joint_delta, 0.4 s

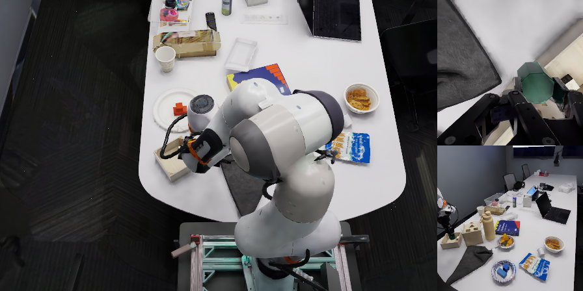R joints 5 6 25 -155 -12 163 52, 358 216 179, 3 2 -100, 22 98 2, 38. Camera -234 173 1378, 46 -1 -89, 0 -100 1

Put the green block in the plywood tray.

R621681459714394420639462
